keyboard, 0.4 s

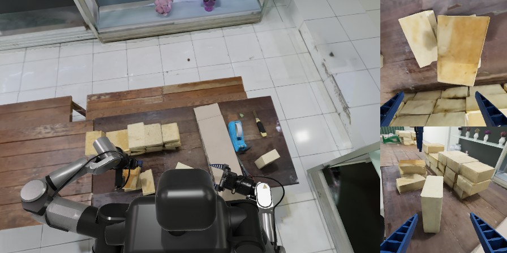R 92 1127 206, -88 29 37, 35 -10 93, 78. L -309 1116 241, 11 99 -2, -99 11 7, 100. Camera 1296, 0 92 38, 100 0 0

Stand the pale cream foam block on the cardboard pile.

R> a13 f23 s15 k4 e1 j3 x1 L> a18 f8 s5 i1 e3 j5
